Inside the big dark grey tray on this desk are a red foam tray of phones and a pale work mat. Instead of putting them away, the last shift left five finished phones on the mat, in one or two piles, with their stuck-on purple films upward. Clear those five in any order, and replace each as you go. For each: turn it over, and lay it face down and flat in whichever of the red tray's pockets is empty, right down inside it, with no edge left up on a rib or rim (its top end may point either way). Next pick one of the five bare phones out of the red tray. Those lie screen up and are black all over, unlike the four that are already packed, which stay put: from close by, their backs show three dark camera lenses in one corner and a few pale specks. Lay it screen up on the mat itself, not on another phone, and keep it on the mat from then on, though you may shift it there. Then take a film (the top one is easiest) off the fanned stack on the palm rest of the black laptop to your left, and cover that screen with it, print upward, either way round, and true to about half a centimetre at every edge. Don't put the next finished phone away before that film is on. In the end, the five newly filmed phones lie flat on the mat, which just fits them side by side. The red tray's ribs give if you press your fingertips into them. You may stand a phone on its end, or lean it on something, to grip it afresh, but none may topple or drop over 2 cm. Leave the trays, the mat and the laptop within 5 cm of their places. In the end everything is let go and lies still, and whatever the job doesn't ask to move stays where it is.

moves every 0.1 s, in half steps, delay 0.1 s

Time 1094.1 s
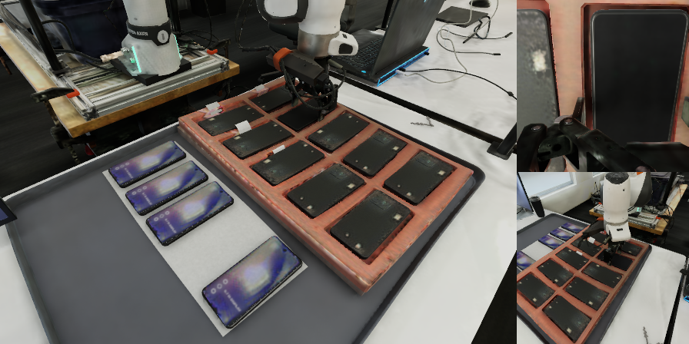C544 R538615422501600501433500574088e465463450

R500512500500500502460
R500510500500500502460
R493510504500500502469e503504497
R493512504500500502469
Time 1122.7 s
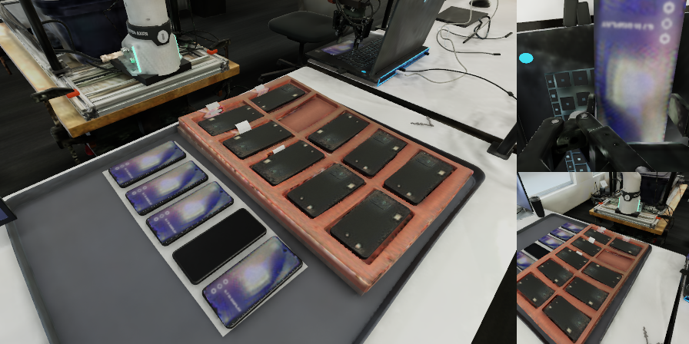C544 R578602507501600498438502579069e484470478

R382474376505492503490
R389474378504490501490
R395472377502490501490
R403472375502490500490
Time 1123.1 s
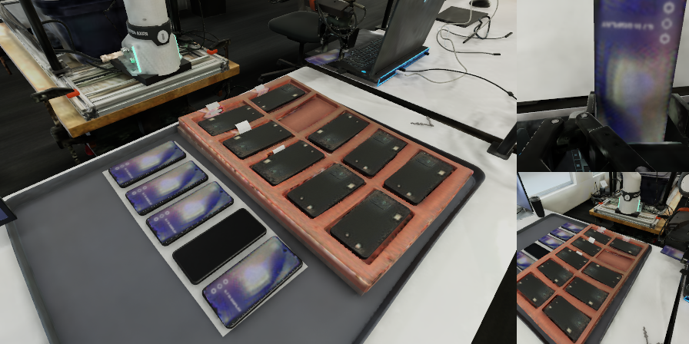C544 R562603487500600499438501579069e474461472

R411472373502490500490
R418474371502490500490
R424474368502490500490
R429476365502490500490
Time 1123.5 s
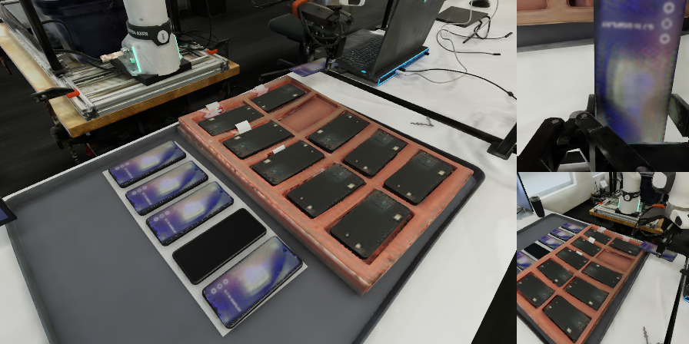C544 R549602467499600499438500579069e465456468

R435476361502490500490
R438478360501490498490
R440480360501488498490
R443480361501488498490
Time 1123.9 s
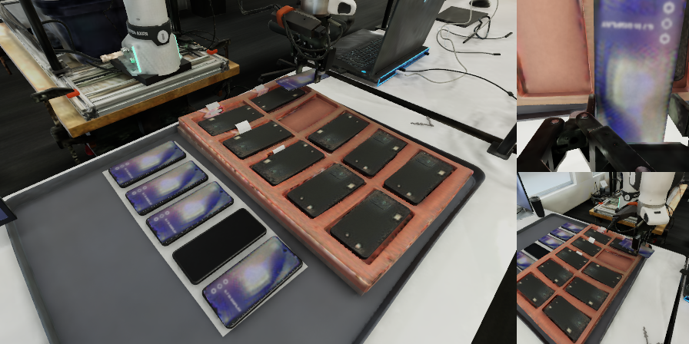C544 R538602445499600499438501579069e459454465

R443482361504488499490
R445482361504490499490
R447482360504490499490
R448482358501488498490
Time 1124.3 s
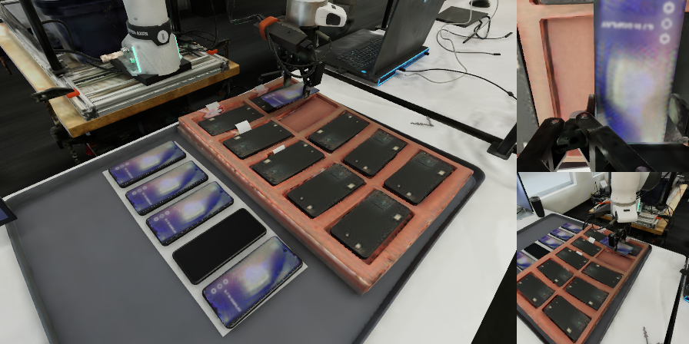C544 R527602424499600499438500579069e454453460

R454482357501488498490
R457482354503488497490
R459486353503490497490
R459492351506490499490
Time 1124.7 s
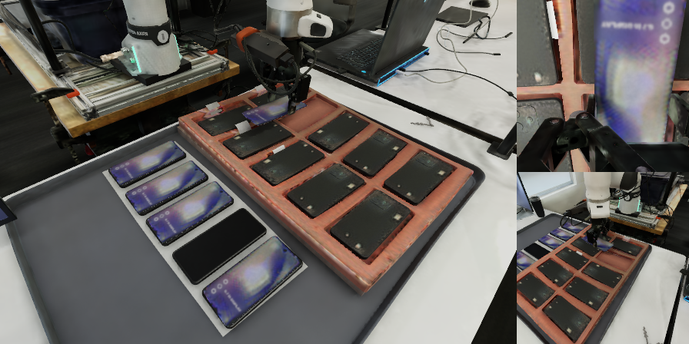C544 R517600403500600497438502578069e451454455

R459496351506490501490
R459498349508488500490
R459498349508488500490
R458498348510488500490
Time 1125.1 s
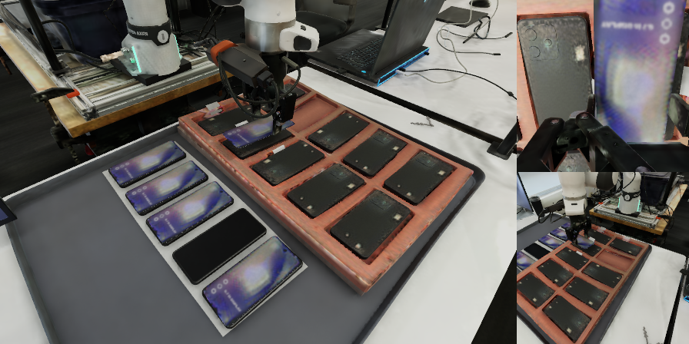C544 R507600382500600496437503578069e449456448

R458500348510490500490
R460500347510490500490e498550422
R460500347510490500490e498556422
R463502351510488500490
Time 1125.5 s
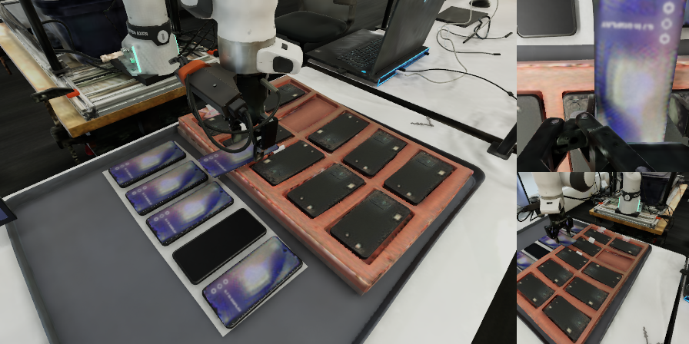C544 R497600361499600496437503578069e447461440

R466502354510488498490
R471502369510488498490
R476502382509490496490
R482506395509490496490
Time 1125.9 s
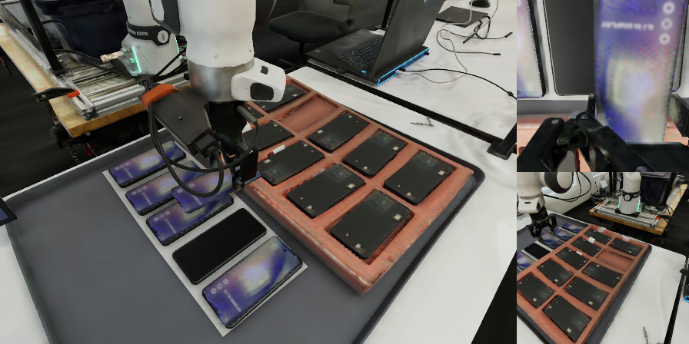C544 R489600342498600496436502577069e446467431

R483508403509490496490
R492526422511490495490
R498544437511490495490
R509562461511490495490
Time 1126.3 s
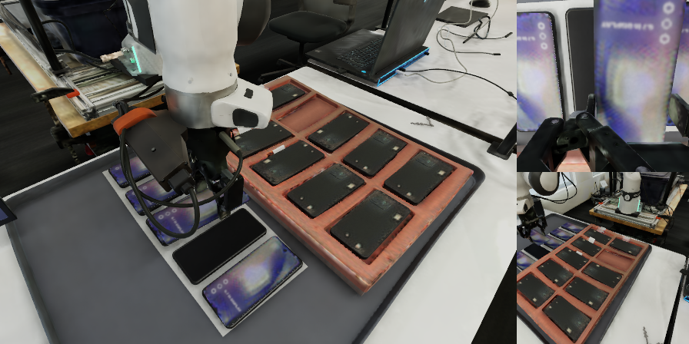C544 R485603331497600496436501577069e446474425

R515572476509492494490
R519562483509492494490
R519546483505492495490
R518524481504492493490
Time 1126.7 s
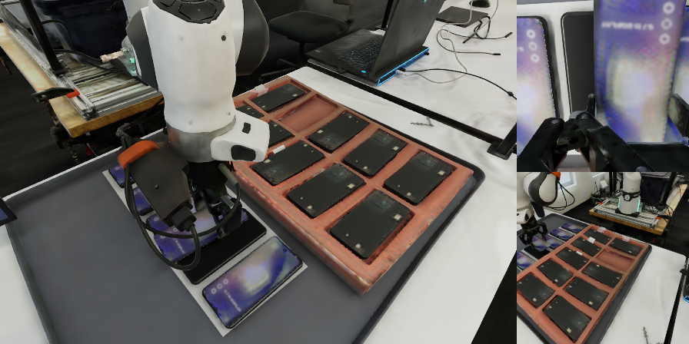C544 R485614331497600499436499577069e447480421

R518508479503490493490
R518498479503490493490
R516494482503490495490
R516494482503492495490
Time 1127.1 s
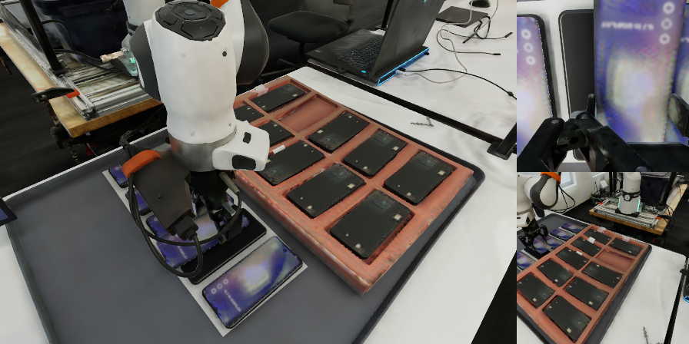C544 R485615330498600499436500577069e447482419

R517496484503492495490
R514498489505492495490
R511500495505494497490
R504500499505496497490
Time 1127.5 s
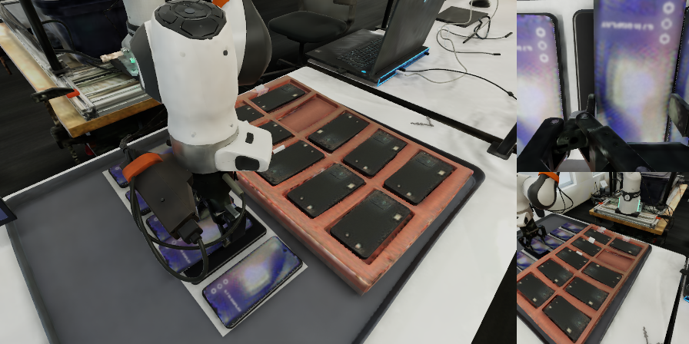C544 R487615328499600499434501575069e447483419

hold
R496498501
R495498503
R497498503
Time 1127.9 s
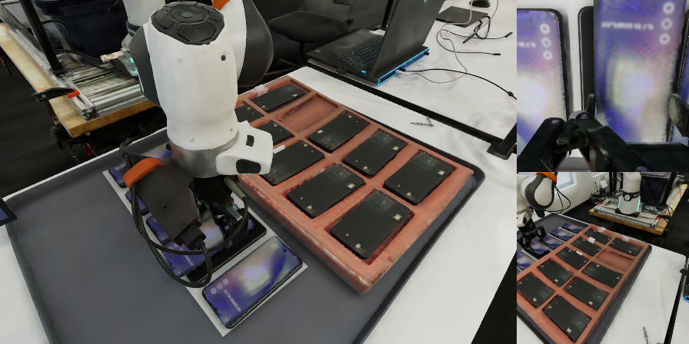C544 R487615328500600500433500574069e447484418

hold
R501498504
hold
hold
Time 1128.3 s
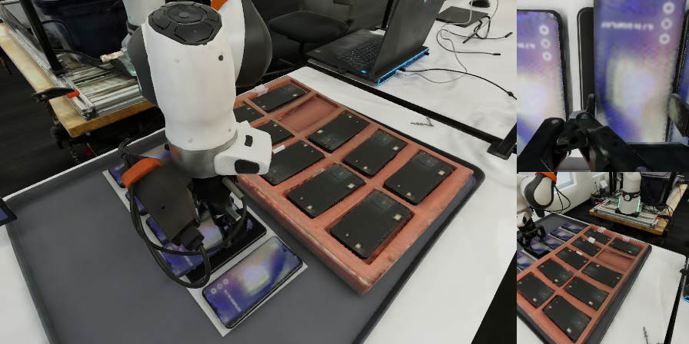C544 R487615328501600500433500574069e446484418

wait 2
R507504503
R515506503
R517508502
R519510502
R520512499
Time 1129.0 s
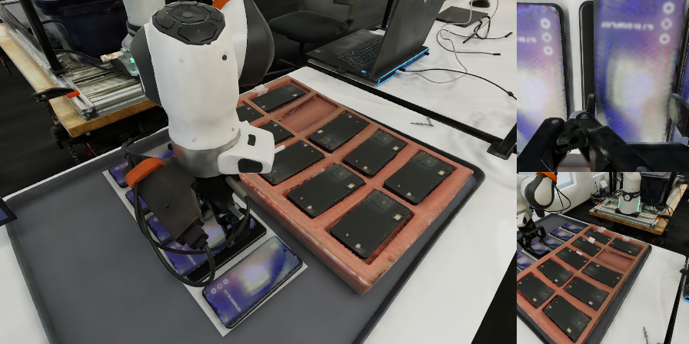C544 R489615329501600501433500574069e447484418

R522512497
R521512493499504502490
R519512492499504502490
R516514490499506502490
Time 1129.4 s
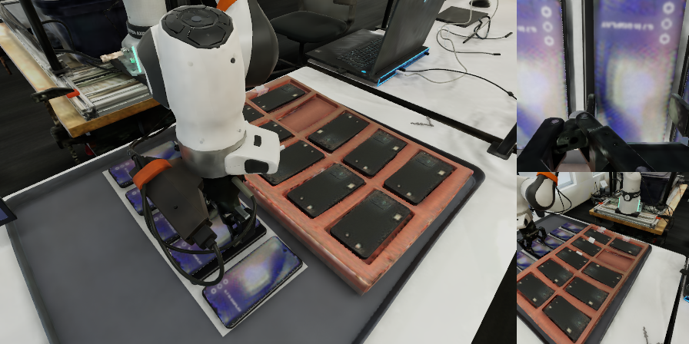C544 R491616329501600501432500573069e447485418

R510514491499506502490
R508516492499506502490
R506512492499504502490
R506510490497504503490
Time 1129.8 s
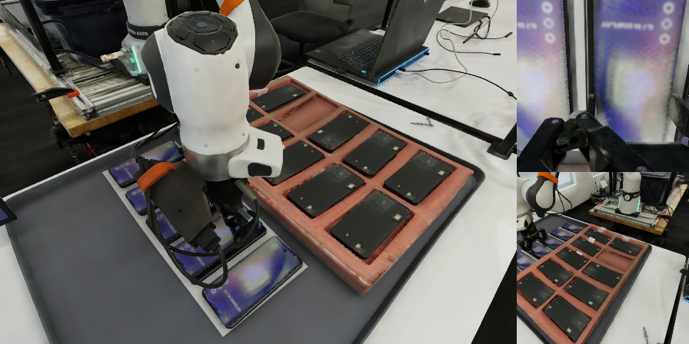C544 R491617330501600501432500574069e448485417

R506506490497504503490
R508504490497504503490
R508504490497504503490
R506504490497504503490
R504506491
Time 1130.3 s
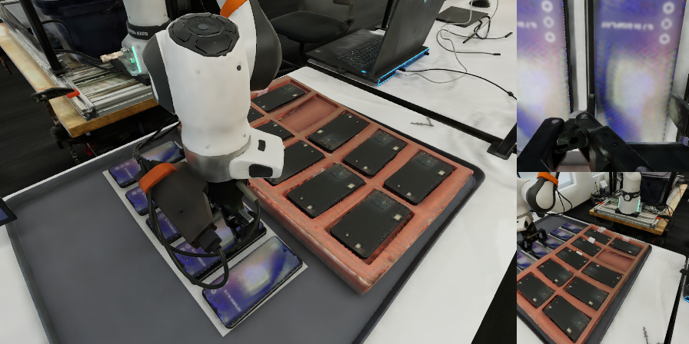C544 R492618329501600501433500574069e448486417

R500506492
R498504492
R497502495
R497500497
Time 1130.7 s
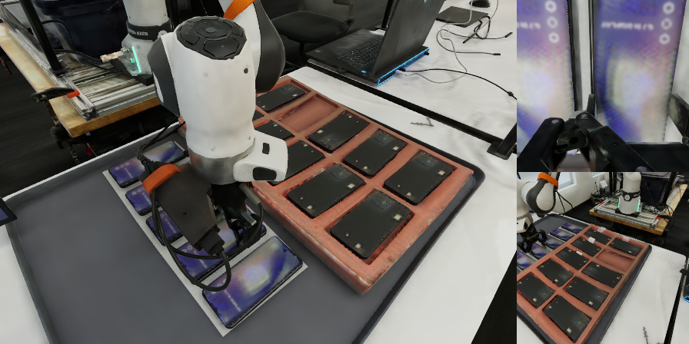C544 R493618329500600500434500575069e449487417

hold
hold
hold
hold
R498500500500500500514
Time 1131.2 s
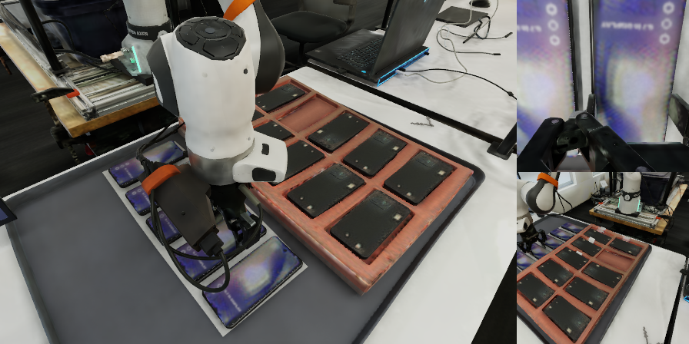C544 R492618328500600500434500575069e449487417

R498500500500500500510
R498500500500500500509
hold
hold
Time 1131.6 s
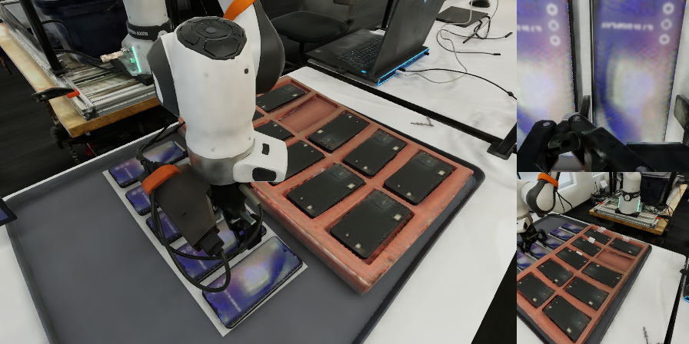C544 R492618328500600500434500575078e449486417

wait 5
R499490502
R499482502
R499462502
R501442504
R492402510500500500510
R485372522502500500510
R463354546504500501507
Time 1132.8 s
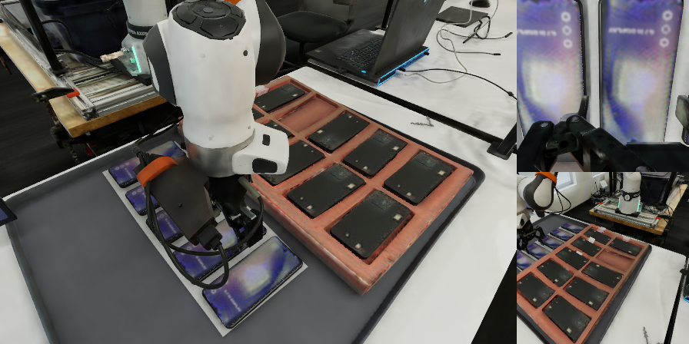C544 R492607325500600497434502575088e447480421

R444350569
R426358589506498501500
R442400584508498498500
R439408590508496498500
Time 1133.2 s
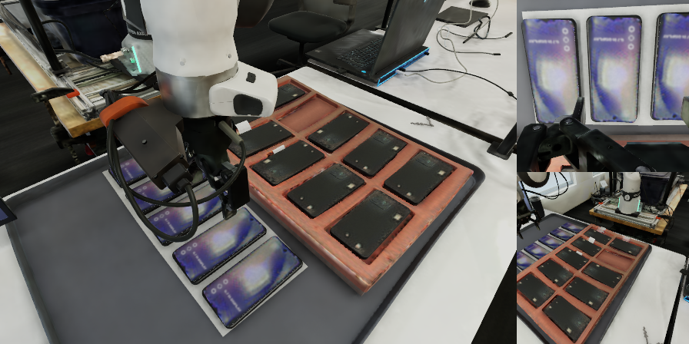C544 R484590329498600497435502576088e444470428

R440410594507496496500
R435402598507494496500
R438402593507494496500
R443408589507494496500
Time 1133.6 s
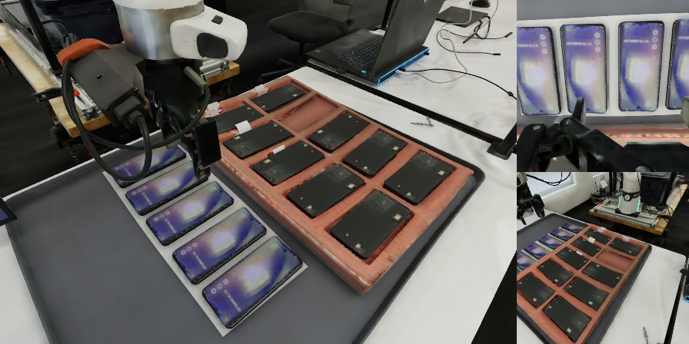C544 R474576338498600497435500576088e438459440

R461428577507496494500
R472448566507496494500
R488470552505496495500
R496484542505494495500
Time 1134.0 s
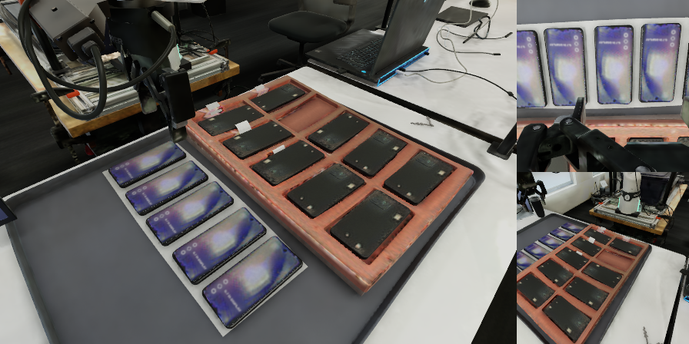C544 R469569343498600497436500576088e436454447

R500492535507494494500
R503494530505494495500
R504492528505496495500
R504492526505496495500
